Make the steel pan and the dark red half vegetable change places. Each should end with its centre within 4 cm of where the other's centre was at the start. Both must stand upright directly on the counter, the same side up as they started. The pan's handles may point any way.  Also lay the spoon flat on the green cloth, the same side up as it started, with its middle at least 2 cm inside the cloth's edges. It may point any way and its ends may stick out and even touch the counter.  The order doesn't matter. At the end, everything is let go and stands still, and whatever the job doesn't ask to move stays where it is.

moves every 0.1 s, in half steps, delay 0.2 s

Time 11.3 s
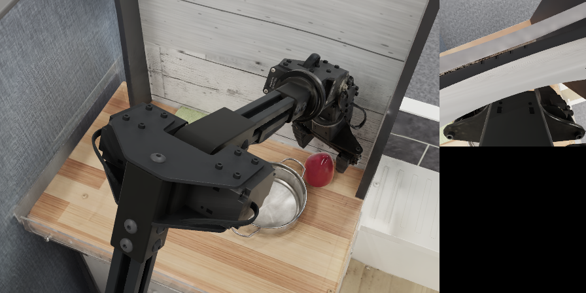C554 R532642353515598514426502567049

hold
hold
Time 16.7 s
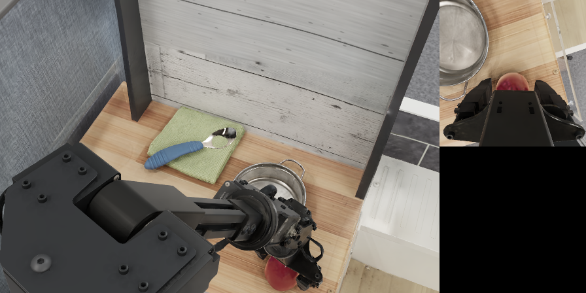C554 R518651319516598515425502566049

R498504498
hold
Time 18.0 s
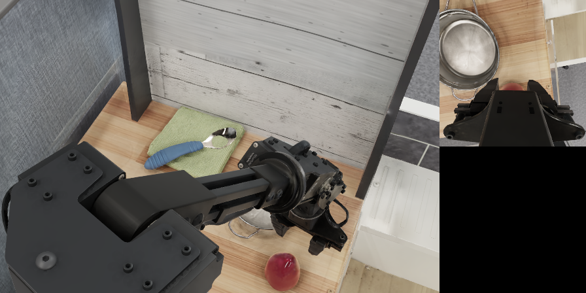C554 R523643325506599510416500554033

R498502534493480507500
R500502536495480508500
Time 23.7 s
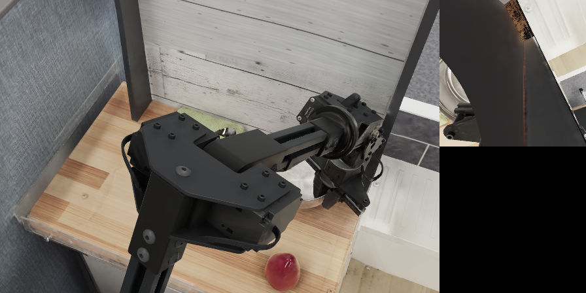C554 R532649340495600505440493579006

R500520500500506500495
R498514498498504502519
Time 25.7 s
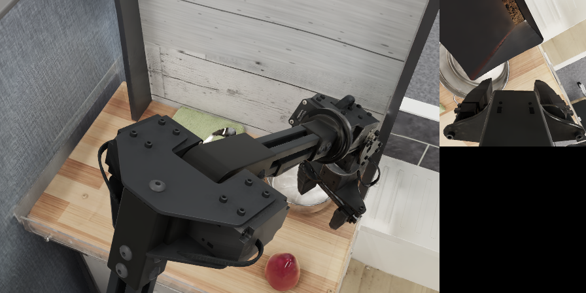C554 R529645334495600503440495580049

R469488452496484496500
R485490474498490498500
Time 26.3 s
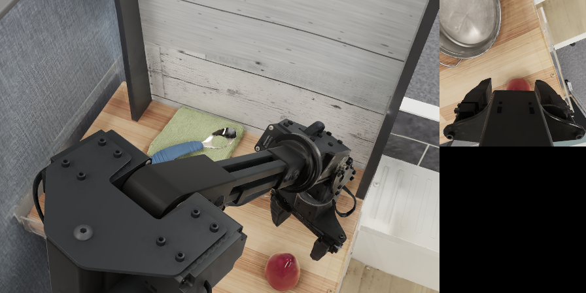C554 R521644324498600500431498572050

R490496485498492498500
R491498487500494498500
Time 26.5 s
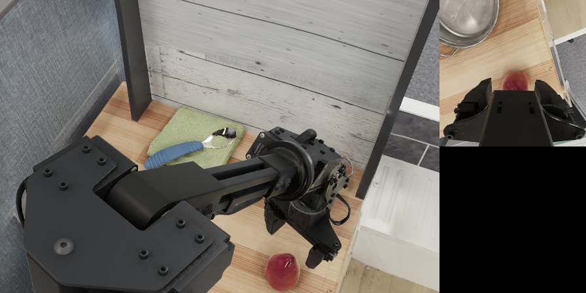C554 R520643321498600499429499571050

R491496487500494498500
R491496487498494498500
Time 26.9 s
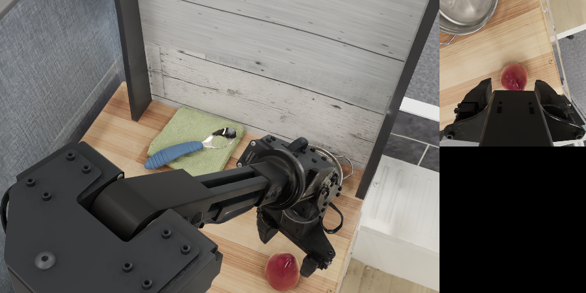C554 R518643319499600499428500569050

R498496496
R500496498
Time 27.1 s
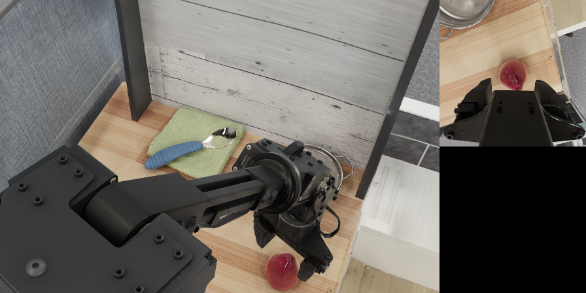C554 R517643318499600498427500568050

R500496498
R500496498
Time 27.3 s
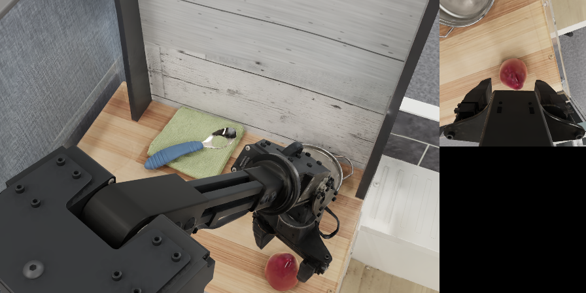C554 R517643318499600498427500568050

R502496498
hold
hold
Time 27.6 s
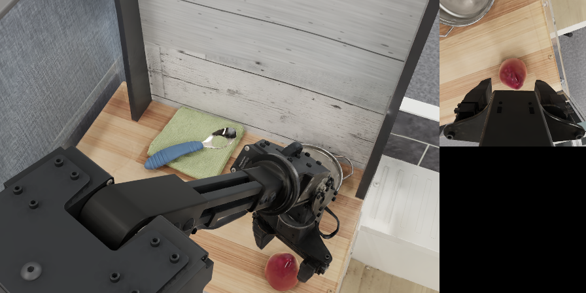C554 R517643318499600498427501568050

hold
hold
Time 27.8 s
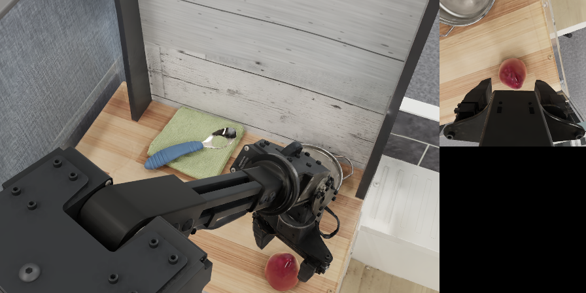C554 R517643318499600498426501567050

hold
R498528500
R498552500
R496554500
R492544497
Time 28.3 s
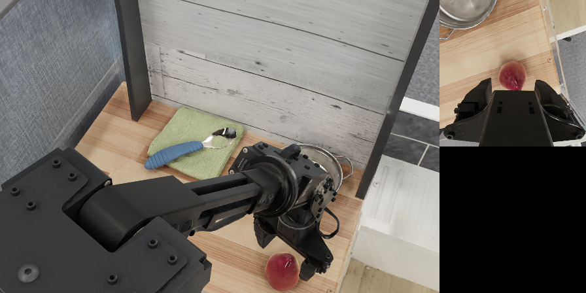C554 R518643318501600500426501567050

R494524497498500502460
R496510500500500502460
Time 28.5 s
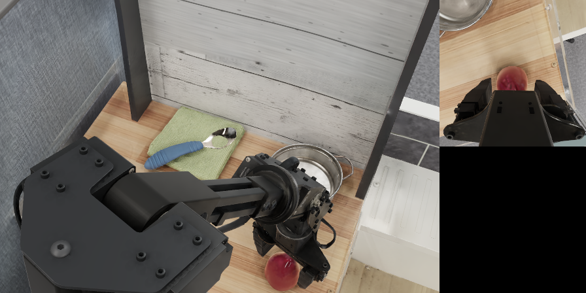C554 R518650318502600500426501567050

R496506502500500502462
R496506500500500502462
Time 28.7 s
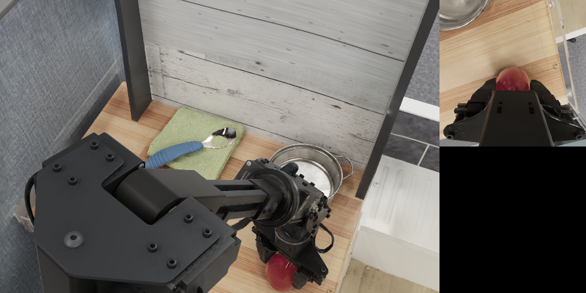C554 R518651318502600500426501567038

R496506500500500502462
R495474512
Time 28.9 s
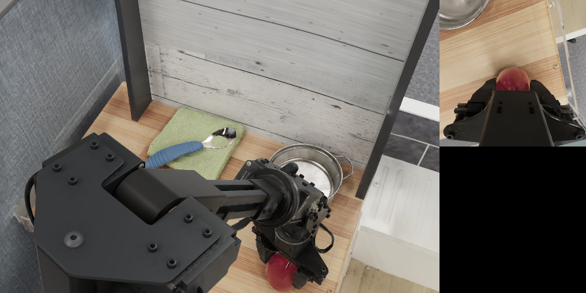C554 R518651318502600500426501567038

R494442521
R498454518
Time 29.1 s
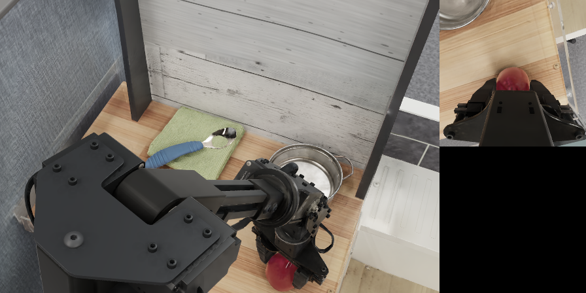C554 R518651318502600500425501567038

R502478516
R500494504
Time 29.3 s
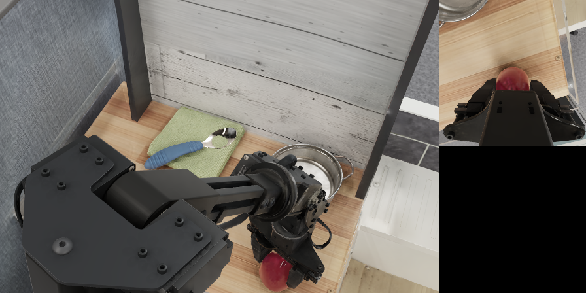C554 R516648318499600497426501567038

R500496504
R500496504
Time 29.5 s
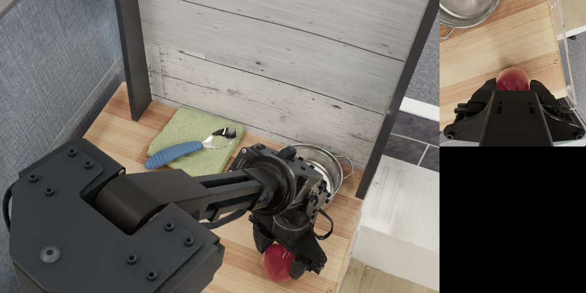C554 R516646319500600498426501567038

R500494504
R500496502
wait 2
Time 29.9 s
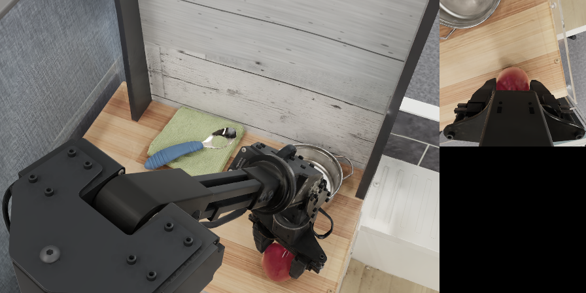C554 R516646319500600498426501567038

hold
R493504529500490500490
R486508553500482500490
R484512557500480500490
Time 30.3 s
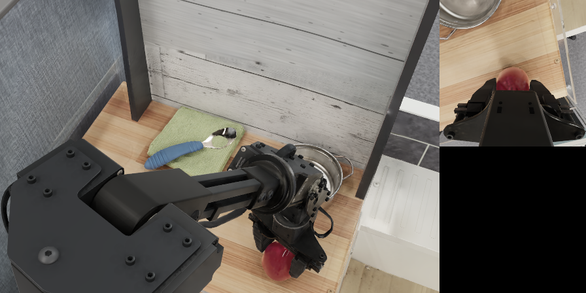C554 R516646320500600499425501566038

R483516542496482502490
R489512531498488502490
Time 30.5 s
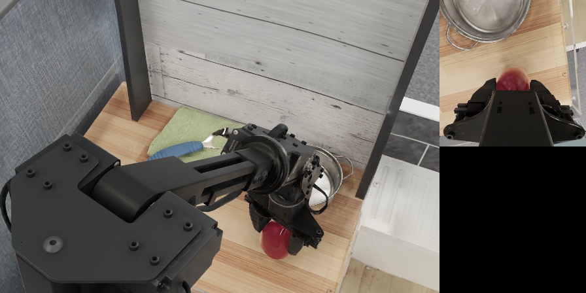C554 R516645325502600501422501562038

R494516521498494502490
R497522514498496502490
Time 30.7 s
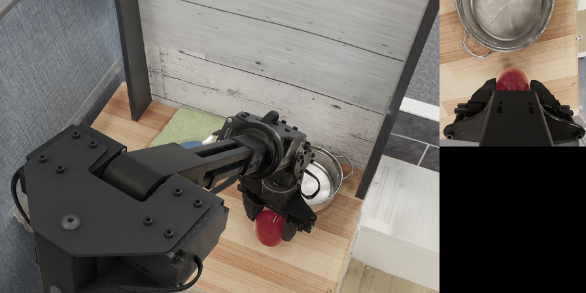C554 R514646330502600501418501557038

R495524510
R495520510
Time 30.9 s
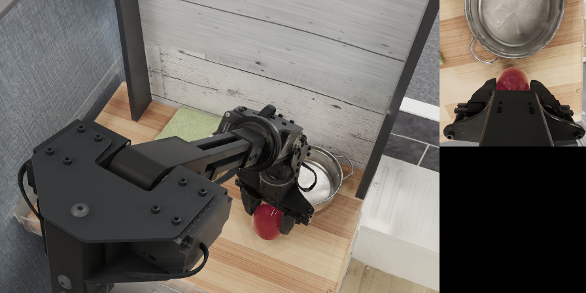C554 R514646332502600501417501556038

R497518510500496500490
R499518510
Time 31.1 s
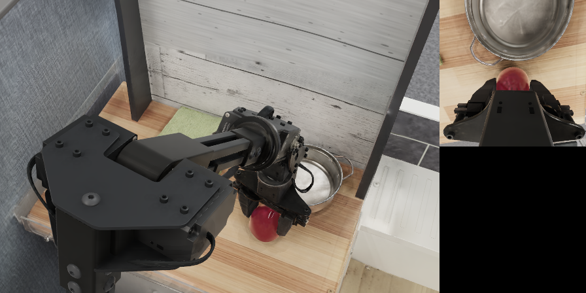C554 R513649333500600499416501555038

R499518508
R499516508
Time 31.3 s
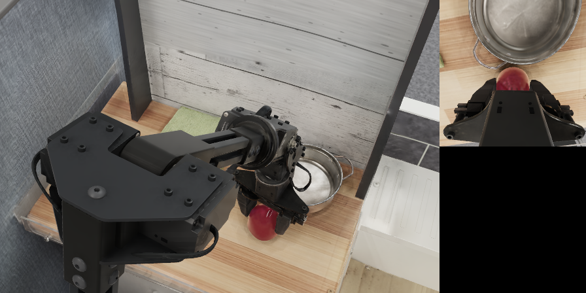C554 R513650334501600499416501554038

R497510506500498500514
R500508502498498500513
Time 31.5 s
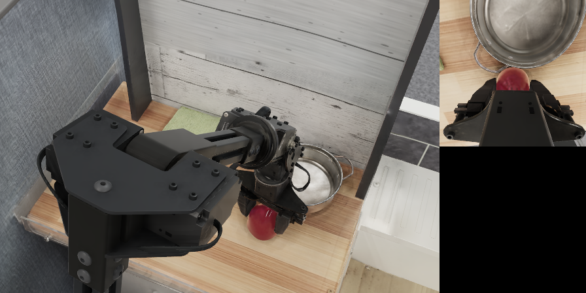C554 R513651335501600499416501553038

R500508500498500500511
R500506500
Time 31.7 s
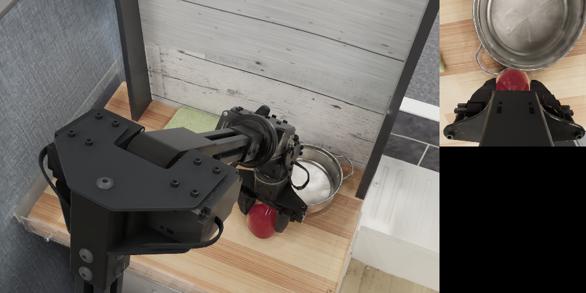C554 R513651335501600499415501553043

R500506500
R500506500
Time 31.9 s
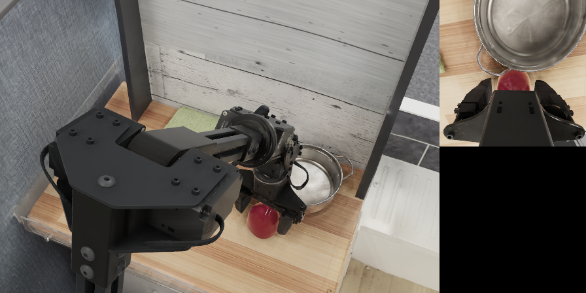C554 R512651335501600499415501553049

R500504500
hold
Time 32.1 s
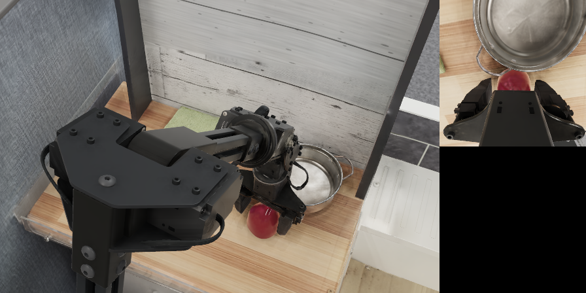C554 R512652335501600498416501554049

hold
hold
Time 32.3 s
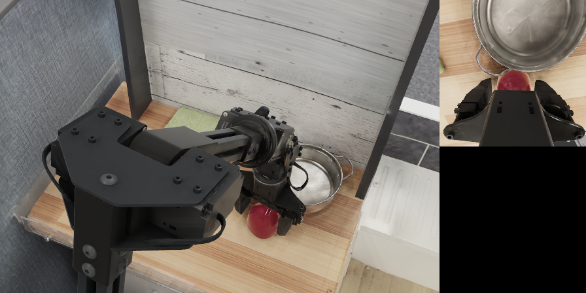C554 R512652335500600498416501554049

hold
R500454498
R502406498
R498388480
R494388463506500497500
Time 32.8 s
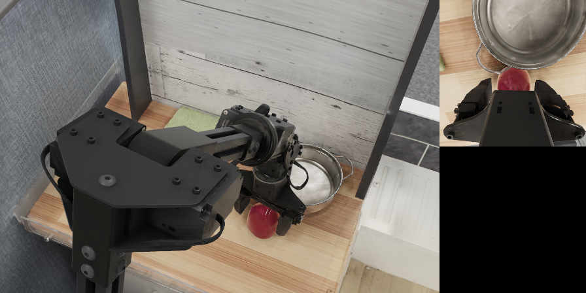C554 R512649335499600496416501553049

R495434469
R502476486
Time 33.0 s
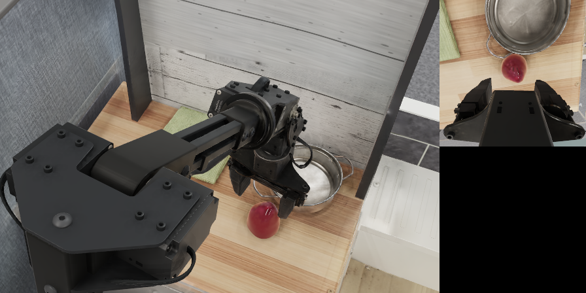C554 R512640334499600498415501553049

R503496492
R501500490
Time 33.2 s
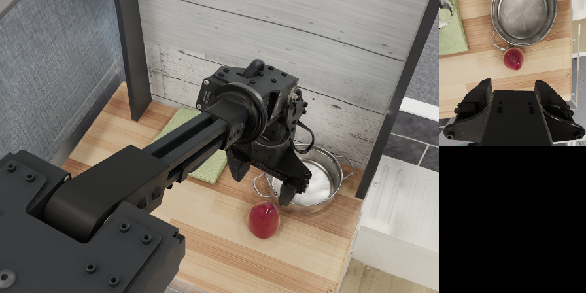C554 R511630333502600503416500554049

R503500492
R503500492
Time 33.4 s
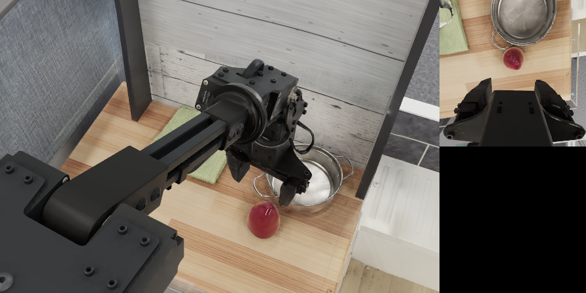C554 R511630333502600503416500554049

R501500494
R500500496
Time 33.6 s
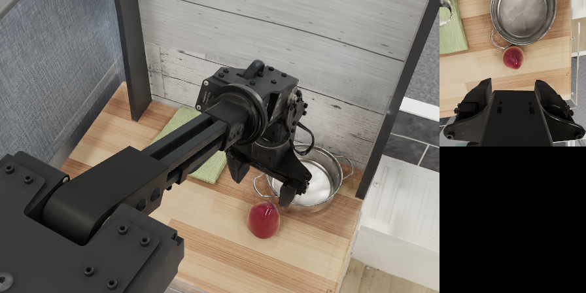C554 R511630333502600502416500554049

hold
hold
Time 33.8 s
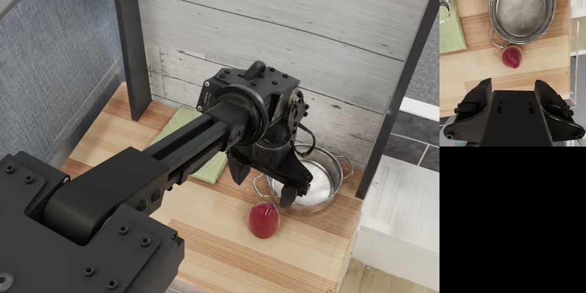C554 R511630332501600502416500554049

hold
hold
